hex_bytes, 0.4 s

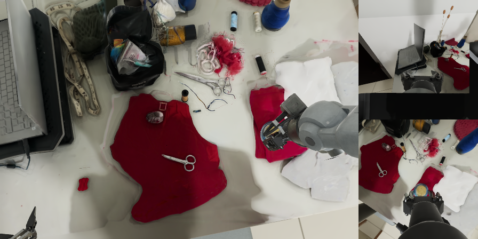R 248 1143 265, -13 98 16, 74 -1 67, 62. L -365 1007 66, 6 59 80, 100 1 -8, 89. Camera 1215, 0 97 26, 100 0 0

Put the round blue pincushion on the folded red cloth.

73F87D8A57E07ED8CB6B8800800800800800800000
